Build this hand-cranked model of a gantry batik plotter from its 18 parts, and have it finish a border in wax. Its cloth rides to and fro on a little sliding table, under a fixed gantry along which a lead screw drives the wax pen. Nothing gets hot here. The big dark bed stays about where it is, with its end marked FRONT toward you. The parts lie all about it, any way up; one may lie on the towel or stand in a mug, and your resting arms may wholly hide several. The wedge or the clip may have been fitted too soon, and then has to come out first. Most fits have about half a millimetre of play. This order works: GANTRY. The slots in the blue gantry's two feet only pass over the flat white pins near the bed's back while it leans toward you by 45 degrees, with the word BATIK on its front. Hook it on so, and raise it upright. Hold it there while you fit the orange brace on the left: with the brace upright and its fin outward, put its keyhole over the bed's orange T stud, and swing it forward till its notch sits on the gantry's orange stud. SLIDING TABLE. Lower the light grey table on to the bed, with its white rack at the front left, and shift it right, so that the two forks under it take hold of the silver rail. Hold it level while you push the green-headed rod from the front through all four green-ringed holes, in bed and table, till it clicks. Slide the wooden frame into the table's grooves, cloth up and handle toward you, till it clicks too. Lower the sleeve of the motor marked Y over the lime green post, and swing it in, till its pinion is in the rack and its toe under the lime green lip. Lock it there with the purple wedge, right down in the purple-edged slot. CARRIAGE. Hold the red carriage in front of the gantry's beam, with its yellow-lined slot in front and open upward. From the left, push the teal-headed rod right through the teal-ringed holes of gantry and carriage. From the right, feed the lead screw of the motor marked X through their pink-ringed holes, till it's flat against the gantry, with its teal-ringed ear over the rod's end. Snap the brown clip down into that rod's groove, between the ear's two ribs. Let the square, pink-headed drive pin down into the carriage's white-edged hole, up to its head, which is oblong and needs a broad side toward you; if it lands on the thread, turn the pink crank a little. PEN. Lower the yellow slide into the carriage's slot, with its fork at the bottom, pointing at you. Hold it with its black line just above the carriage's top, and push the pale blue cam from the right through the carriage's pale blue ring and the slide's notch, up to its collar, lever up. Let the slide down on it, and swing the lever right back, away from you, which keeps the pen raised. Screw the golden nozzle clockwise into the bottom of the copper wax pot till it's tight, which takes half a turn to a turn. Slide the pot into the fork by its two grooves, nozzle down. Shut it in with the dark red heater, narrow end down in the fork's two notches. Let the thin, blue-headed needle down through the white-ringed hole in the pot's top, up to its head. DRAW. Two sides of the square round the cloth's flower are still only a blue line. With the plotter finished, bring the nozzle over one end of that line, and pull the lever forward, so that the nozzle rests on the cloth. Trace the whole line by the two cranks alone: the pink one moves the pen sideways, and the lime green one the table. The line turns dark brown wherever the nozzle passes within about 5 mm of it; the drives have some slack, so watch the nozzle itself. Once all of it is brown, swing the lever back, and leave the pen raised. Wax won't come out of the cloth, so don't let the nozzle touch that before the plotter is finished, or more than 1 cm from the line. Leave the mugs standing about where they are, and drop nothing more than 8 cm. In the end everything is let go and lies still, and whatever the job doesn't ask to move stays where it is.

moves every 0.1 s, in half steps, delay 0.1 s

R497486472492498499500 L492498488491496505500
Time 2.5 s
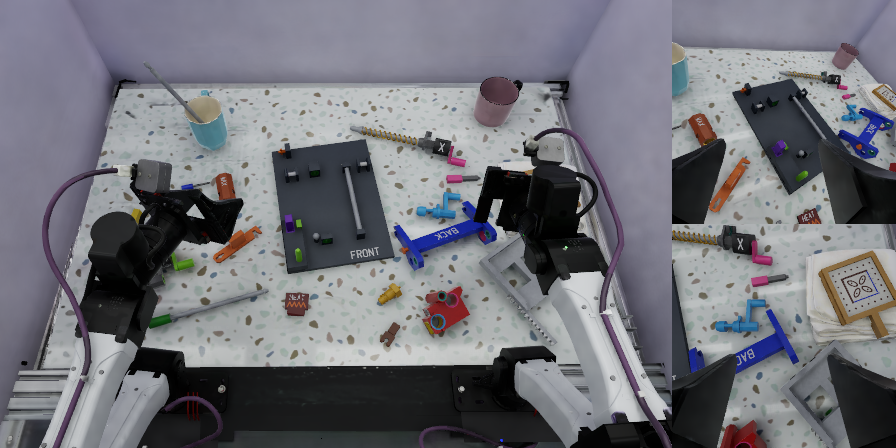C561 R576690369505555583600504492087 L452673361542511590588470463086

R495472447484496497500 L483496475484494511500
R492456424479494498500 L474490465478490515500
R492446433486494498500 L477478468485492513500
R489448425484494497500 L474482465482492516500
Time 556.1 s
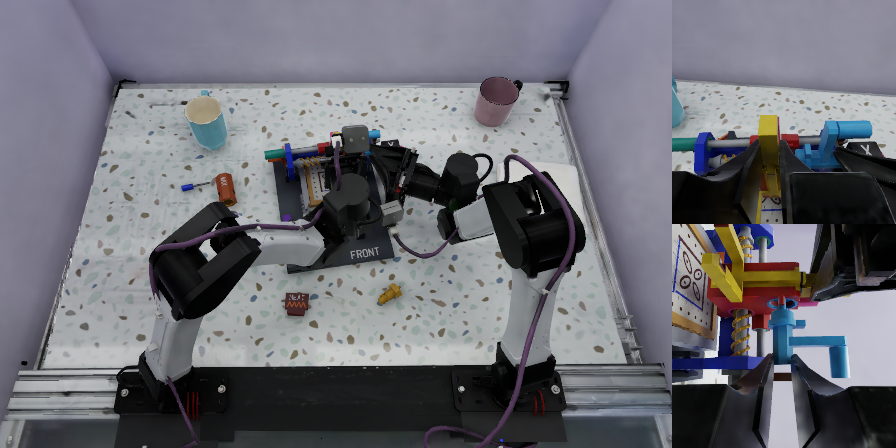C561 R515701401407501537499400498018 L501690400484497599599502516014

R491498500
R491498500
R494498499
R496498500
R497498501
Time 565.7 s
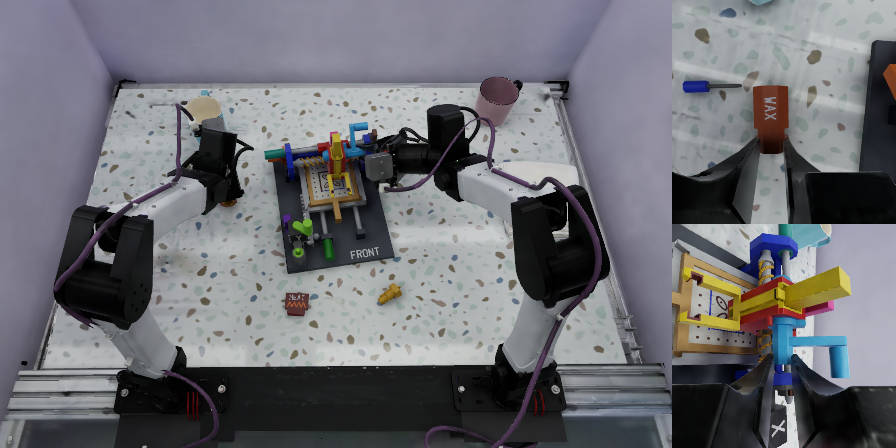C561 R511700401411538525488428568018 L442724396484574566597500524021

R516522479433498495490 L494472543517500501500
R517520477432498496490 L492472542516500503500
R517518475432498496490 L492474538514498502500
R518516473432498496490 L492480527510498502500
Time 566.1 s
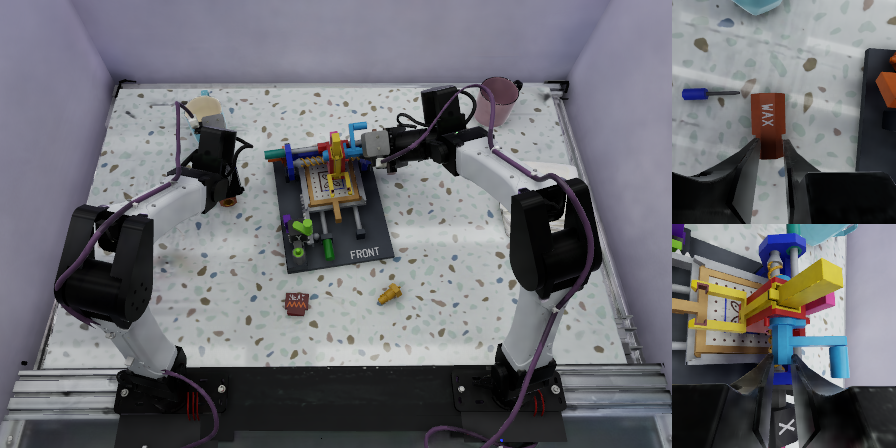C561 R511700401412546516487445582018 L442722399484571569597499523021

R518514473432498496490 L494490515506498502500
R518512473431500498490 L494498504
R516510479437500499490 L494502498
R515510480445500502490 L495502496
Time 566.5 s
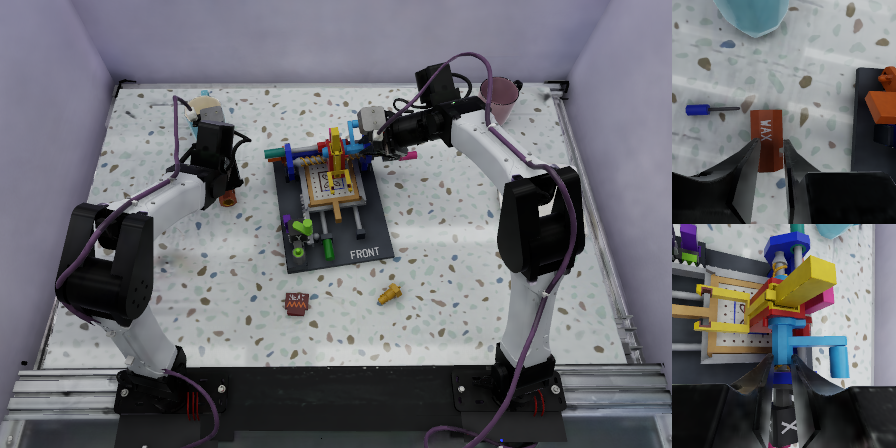C561 R511698403414551507485462591018 L441720402484569571597499523021

R514510482451502503490 L497502497
R514510478458502506490 L499502497
R513510480466502507490 L499506493
R511510481473500508490 L500512489496500500500
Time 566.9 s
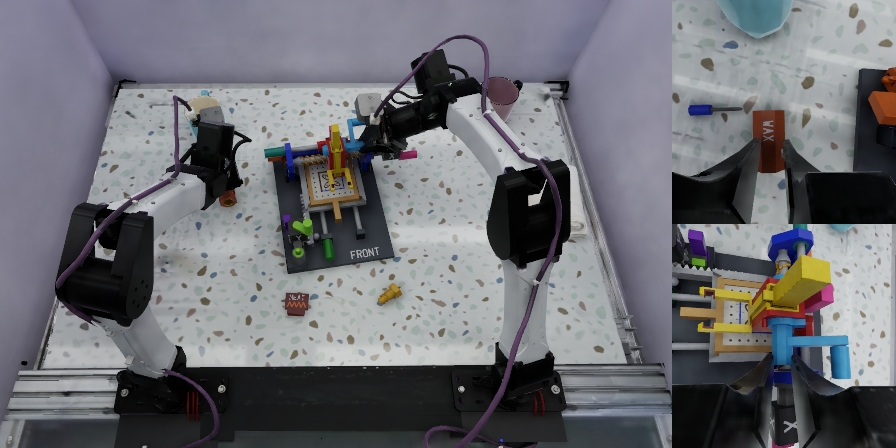C561 R511698403416554502484471594018 L441720402483569571597499524021

R509510484477500507490 L500516485
R506510485480500506490 L500520480493500501500
R506510485482500507490 L500526476492500503500
R506512485482500507490 L500526476492500503500
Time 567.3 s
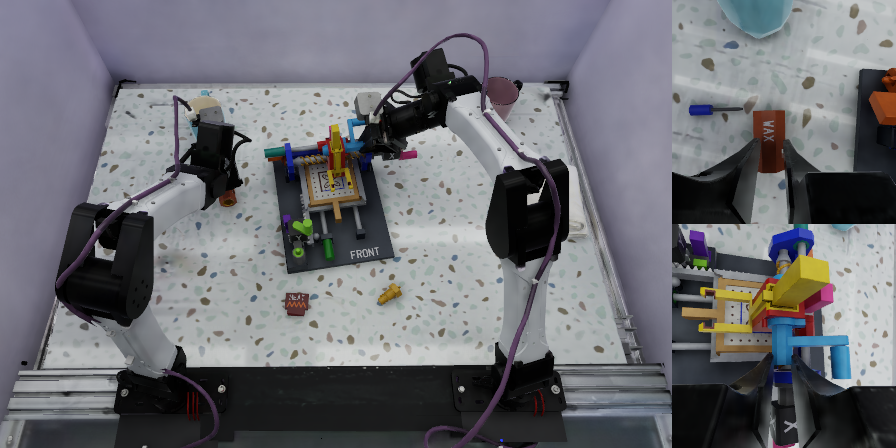C561 R511698403416554502484472595018 L440720401482569571597500524021

R506512485482500507490 L501526477493500501500
R506510485482500507490 L500522480493500501500
R506510487482500507490 L502520481494500499500
R506510485482500507490 L502520481494500499500
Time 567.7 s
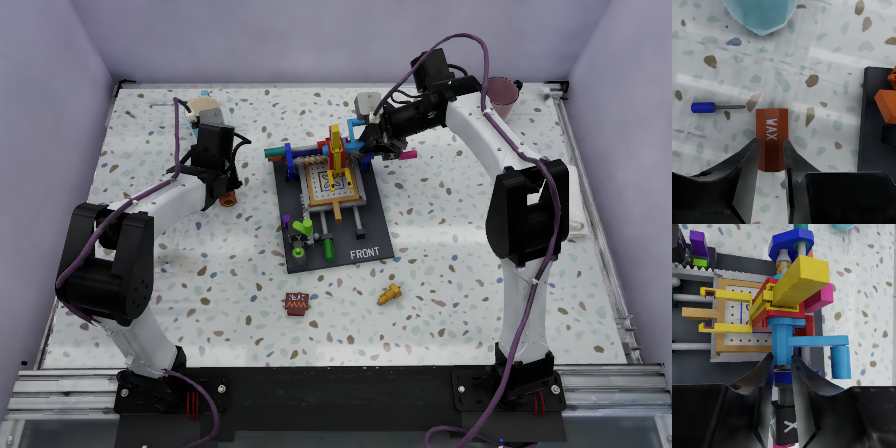C561 R511698403416554501484472595018 L440721401482569570597500525021

R506510487483500508490 L504520482494500499500
R506510487484500506490 L502516486
R505508489488500503490 L502510490
R505508489490500502490 L502504494
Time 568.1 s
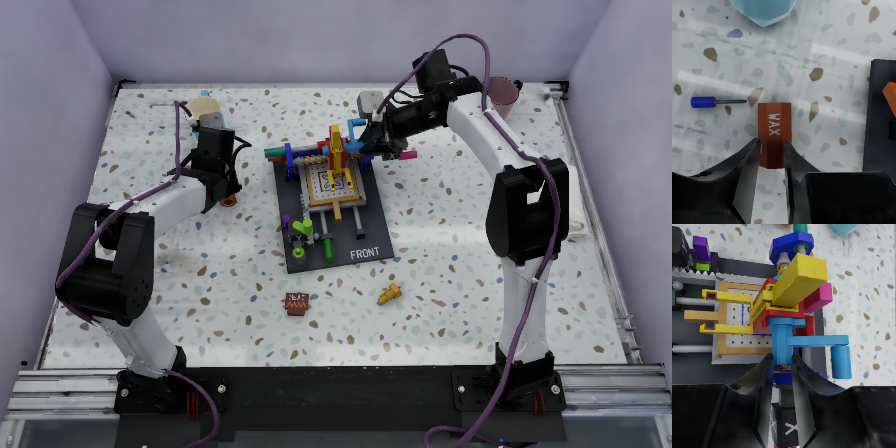C561 R511698403413550499484474595019 L440723399481570569597501525021

R504508491492500499490 L502504494
R504508491493502497490 L503502497
R504508491494502498490 L503500497
R503508493495502496490
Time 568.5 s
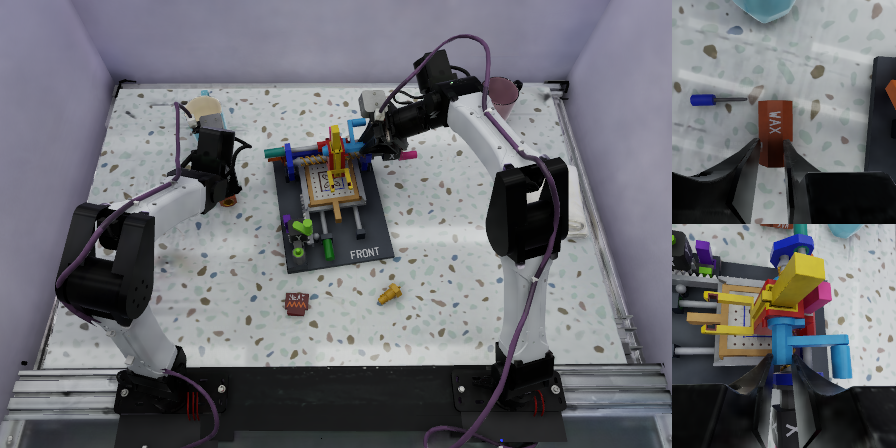C561 R511698403413549499484475596019 L440723399481570568597501525021

R503508493495500496490
R505508493495500496490
R503508493
R503508493
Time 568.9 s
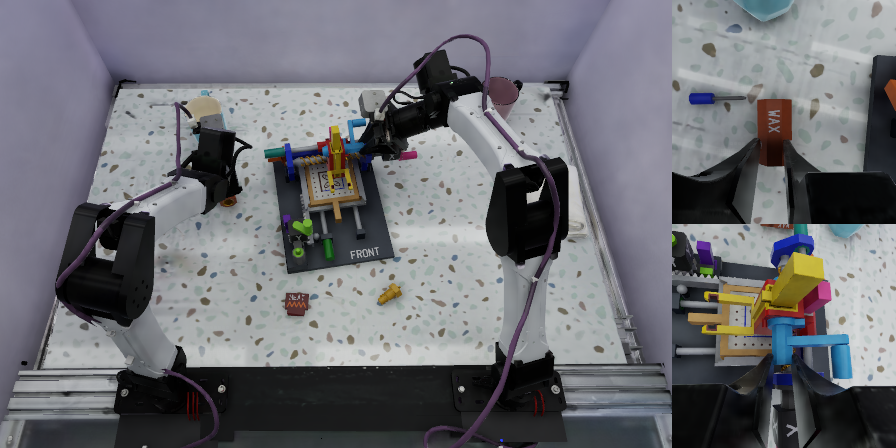C561 R511698403413549499484475596019 L440723399482571568597501525021

R504506495
R504506495
R504506495
R503506499
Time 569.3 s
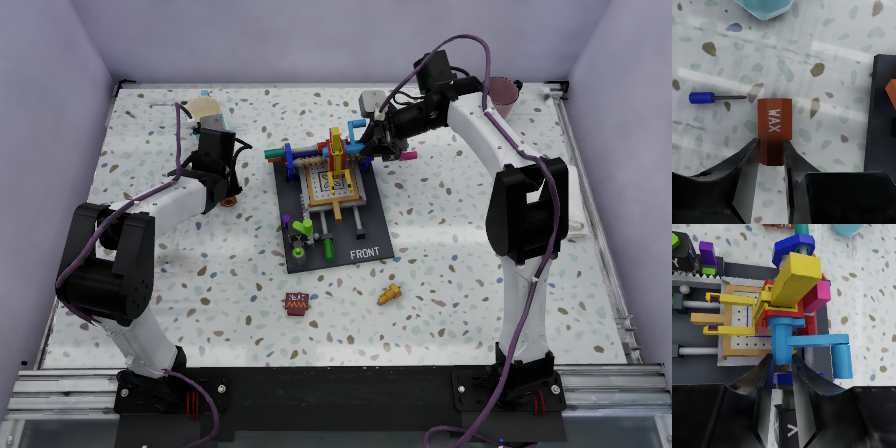C561 R511698402413550498484477596019 L440724399481571568597501525021

R503506499
R502504501
R502504501
R502504501
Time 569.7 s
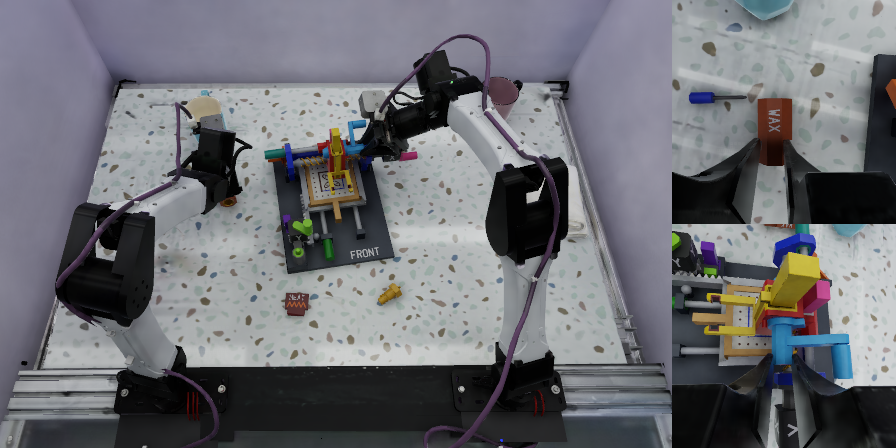C561 R511698402413550497484477596019 L440724399481571568597501525021

R502504501
R502504501
R502504501
R502504501
R502504501
R502504501501502498534 L502494505503502499540
R502504501501502498534 L504492511505502498540
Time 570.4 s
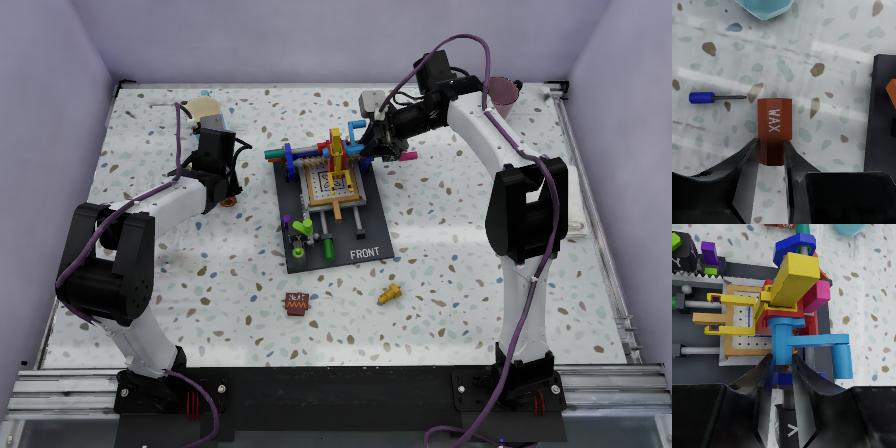C561 R511699402414550497484479596021 L440724398482571568597501525030

R502506494499500497531 L501512518505502498532
R499498508511496500500 L498532525
R517468516518498504500 L494550528500502500500
R534444517522498505500 L489570521
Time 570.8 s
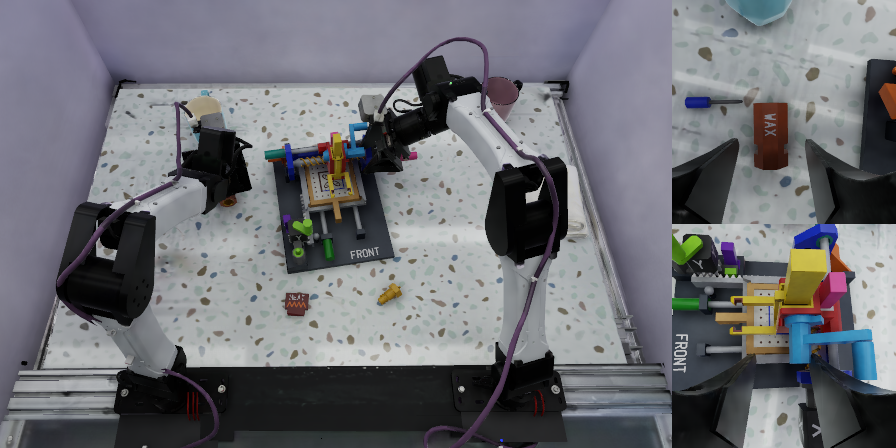C561 R512700397415552492483488598052 L441726401483570569597500524061

R540436518520498504500 L488564512495500502500
R541440487519494495500 L486538511
R538450458518488488500 L488516512
R531470435521482483500 L489510510
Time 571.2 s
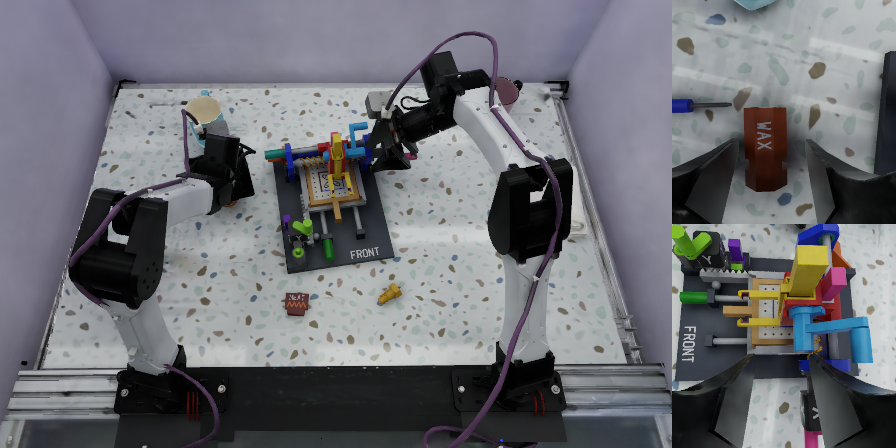C561 R517698392418555487481494598053 L441731402483572568597500524061

R525476432527478483500 L488512508
R517482431531476483500 L489512506
R508480462534480491500 L487514505
R510492467534480493500 L489512504
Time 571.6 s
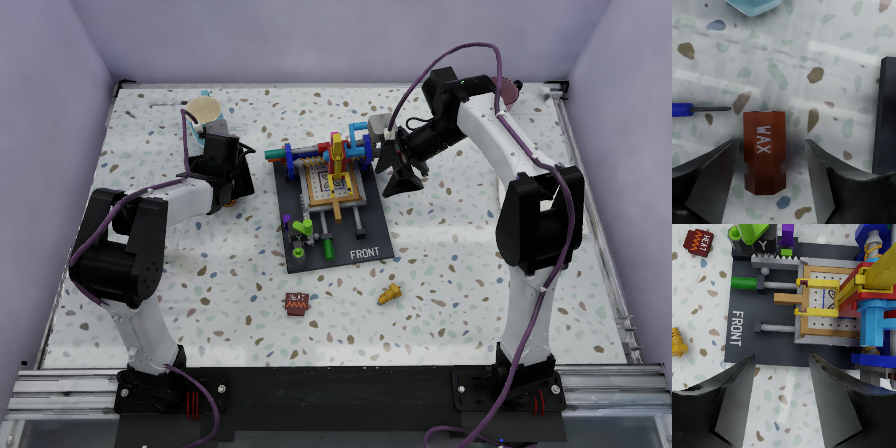C561 R520699377425562478472500596053 L440732402483571568597500525061

R515498471534480493500 L494510499
R518510458532478492500 L498506499
R511498474533480495500
R510498476534480497500
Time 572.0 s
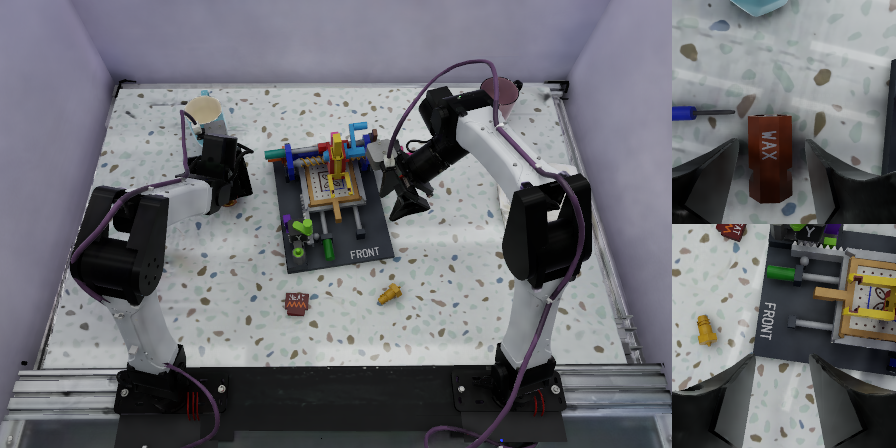C561 R523703367431567472465504594053 L440733403483571568597501524061

R513504475534478497500
R519518460531476494500
R511508479533480499500
R512512483535478500500
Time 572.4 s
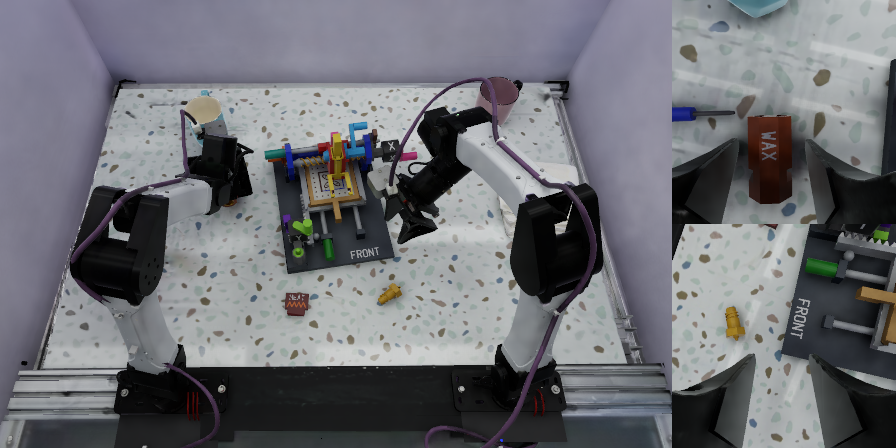C561 R526707357438570465458507590053 L440733403483571568597501524061

R514520482537476501500
R516528479538476499500
R513536480537474501500
R510534491538478503500
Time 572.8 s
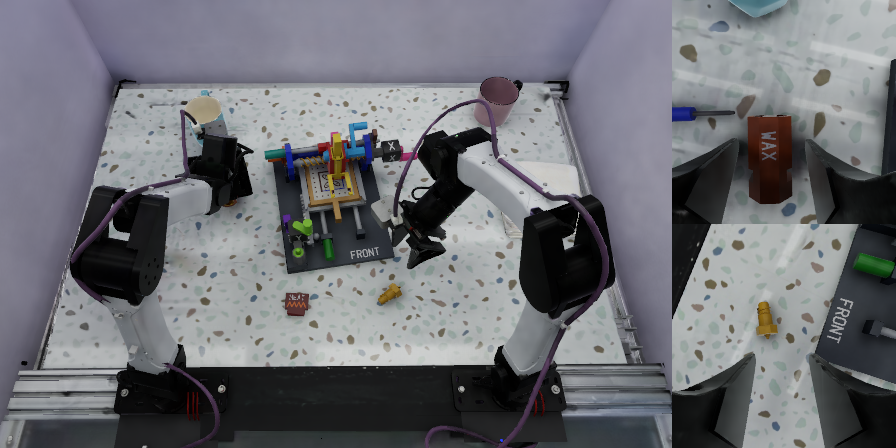C561 R530712346444573460451510586053 L440733403483571568597501524061

R506536501537480505500
R502532510536482507500
R492528523535484509500
R486524531533488510500
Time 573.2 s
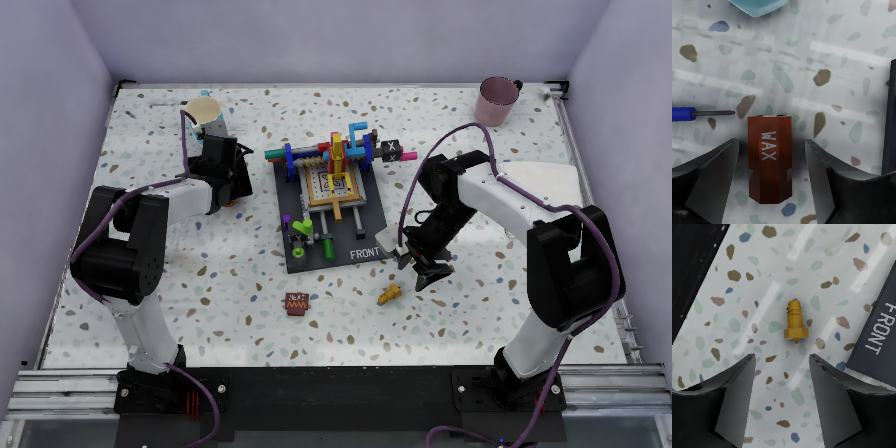C561 R533718338449574456446512583053 L440733403483571568597501524061

R483522534533490510500
R482520536530492511500
R484518537528492510500
R483516539528494510500
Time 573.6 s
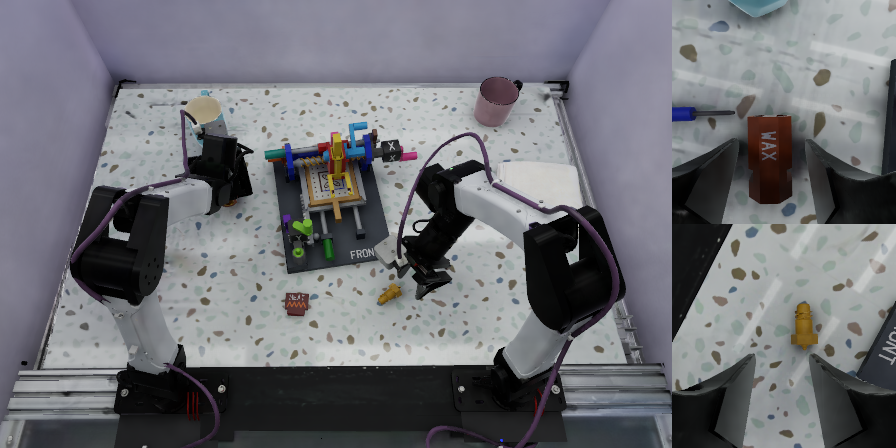C561 R533721336451575455444512582053 L440733403483571568597501524061

R483518539526494509500
R483516539526494509500
R484510541526494511500 L503498499
R484508541526494511500 L504496502
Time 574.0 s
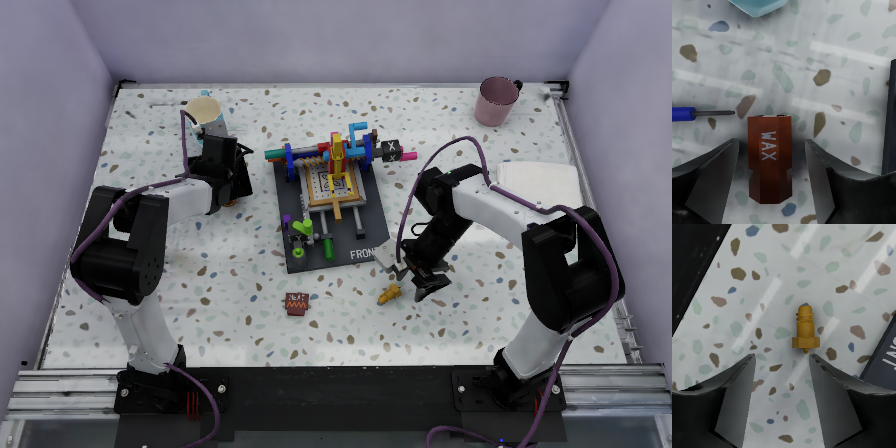C561 R533722336451575455443511581053 L440733403483571568597501524061

R484508541526496511500 L504496502
R484508541526496511500 L504496502
R484508541526496511500 L503496503
R485504539524496510500 L503494503
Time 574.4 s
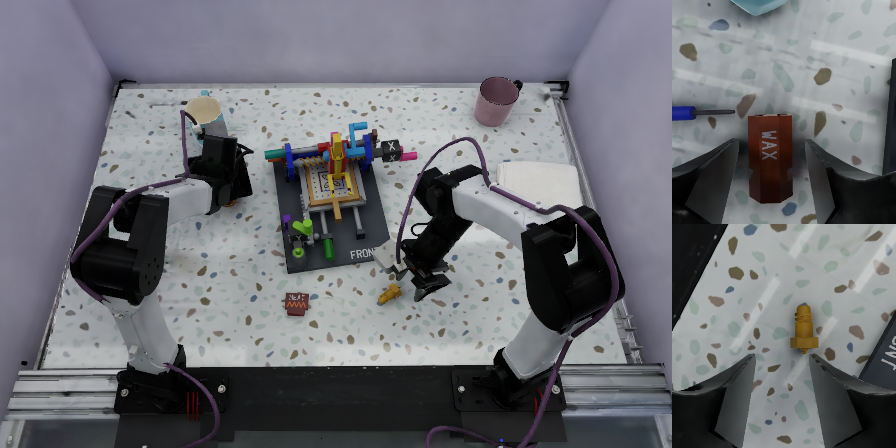C561 R532723337451575457443510581053 L440733402483571568597501524061

R487502534520496509500 L503494503
R491500526517496507500 L503494503
R494498519513498506500 L502492505
R497496512507500503500 L501492507
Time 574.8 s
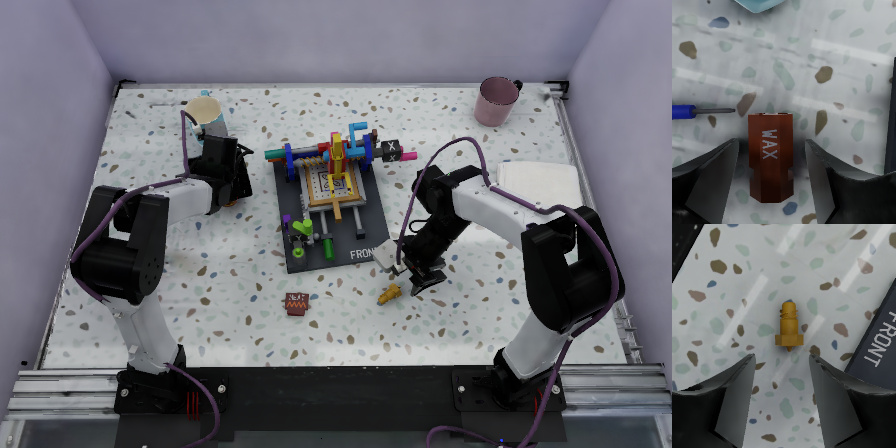C561 R531724340449577461441502581053 L439733402482572567597501524061

R499496506 L501492507
L501492507
L501492507
L500494504
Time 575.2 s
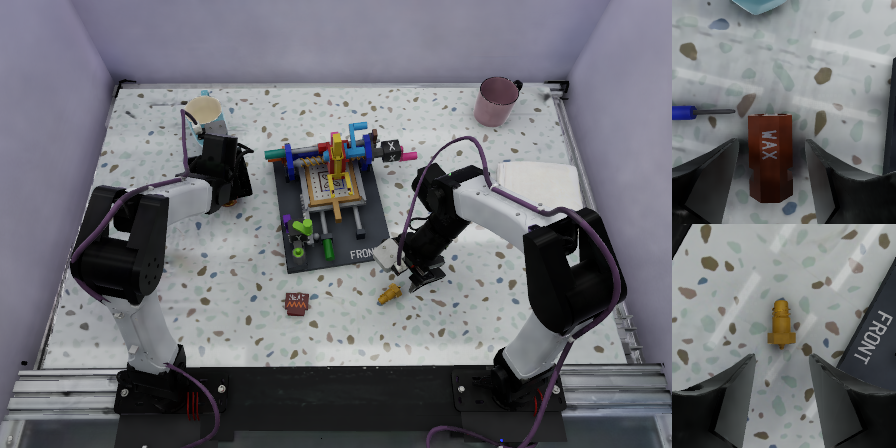C561 R531723341448577463441499580053 L440733402482572568597501524061

L501496503
hold
hold
hold
R492514499499500502494 L498500499501500503460
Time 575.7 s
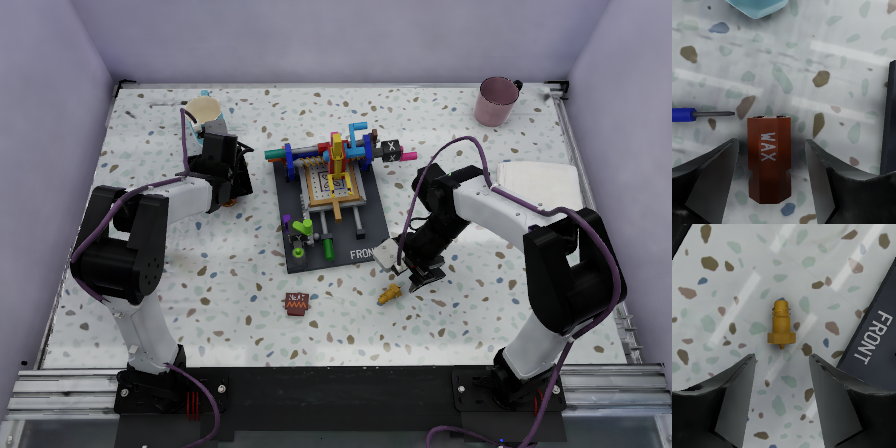C561 R531723341448577463441499580053 L440732403482571568597501524061

R485526500501502503494 L498500499501500503460
R480536500502502505495 L498500499501500503460
R480532500 L500500500502500501465
R479530498 L501500498500502500465
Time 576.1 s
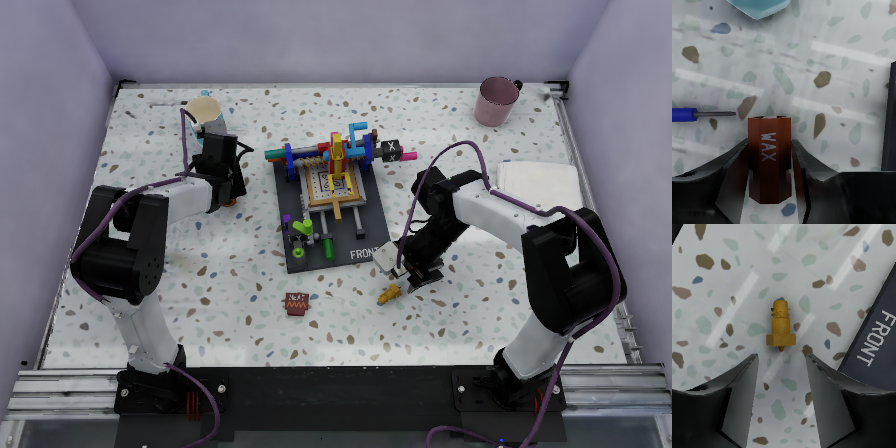C561 R530726341448578464441497581047 L439732403482571568597501525036

R481526494497500503500 L501500498500502500465
R483528488493500501500
R487528485491500500500
R487528484491500500500
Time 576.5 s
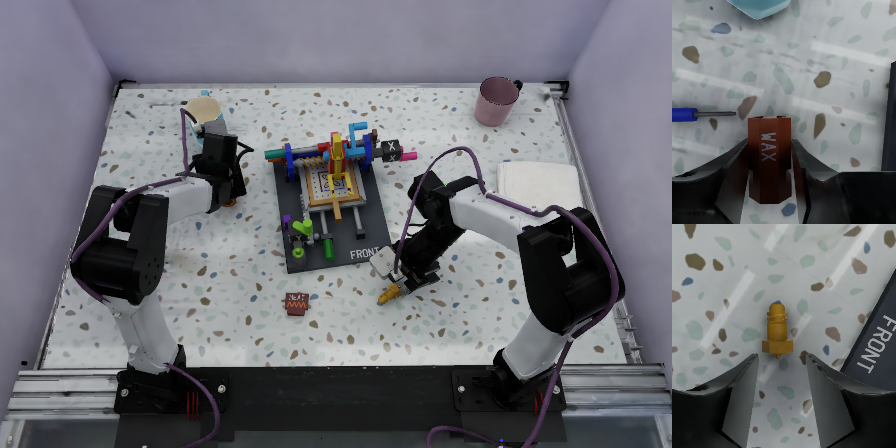C561 R529729341448578465441496580047 L439732403482571568597501525036

R489524484491502500500
R492520488494502499500
R494518493
R494516493
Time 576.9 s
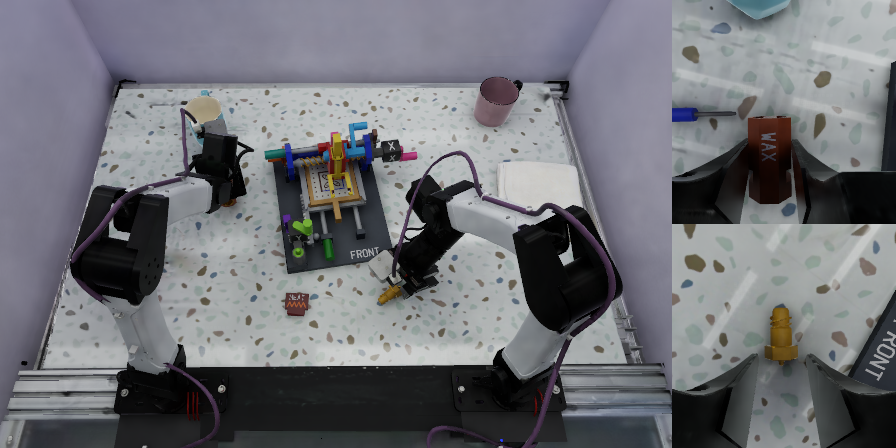C561 R529731340448578464441497580047 L439732403482571568597501525036

R494514493
R494514493494500498500
R495512491494500498500
R495512491494500498500
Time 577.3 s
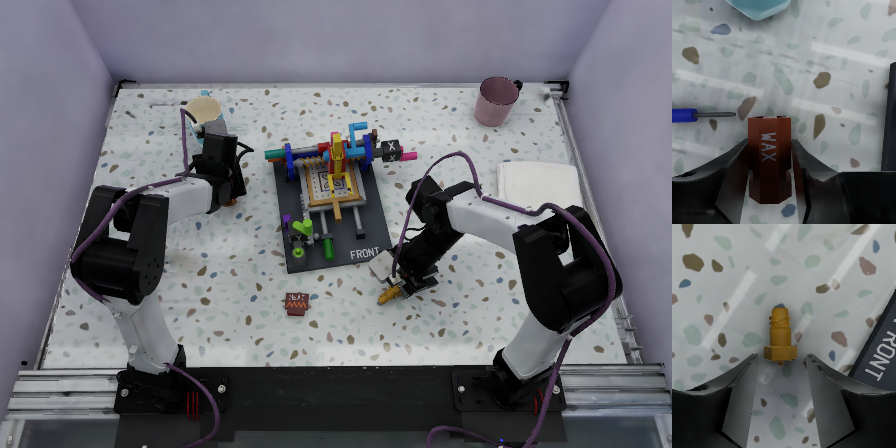C561 R529731340448578464441498580047 L439732403482571568597501525036

R496510494
R497508497
hold
hold
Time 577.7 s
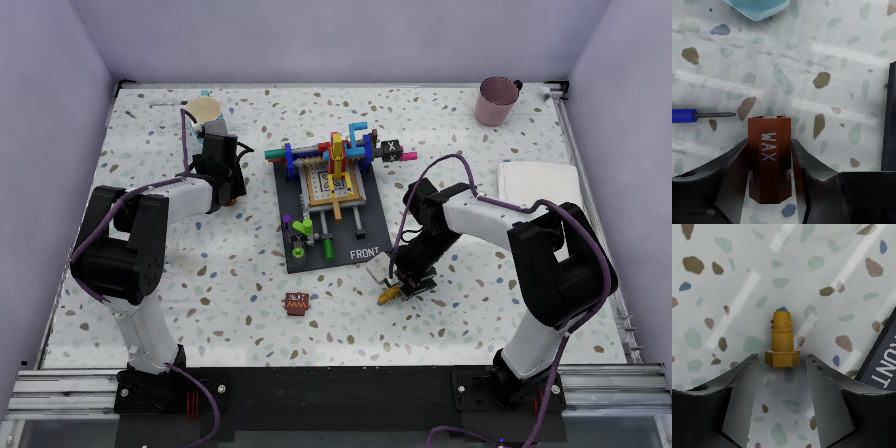C561 R528733339449578463441499581047 L439732403482571568597501524036

hold
hold
hold
R500498500499500502460 L501472498503496499490
R500498500499500502460 L500440500505494498490
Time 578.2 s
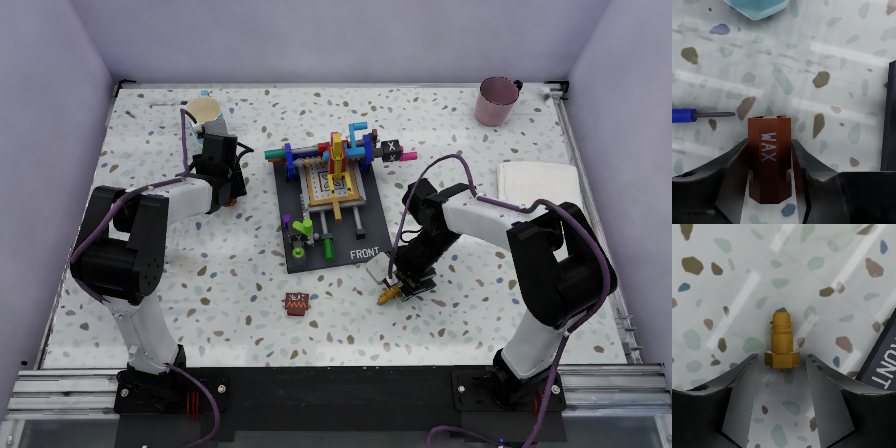C561 R528733339449578463441499581035 L440732403482571568597501524036

R501498498499500502466 L500418500508492497490
R501498498499500502471 L496432479507490499490
R501498498499500502471 L494458458507488499490
R500498500499500502471 L489490434500486500490
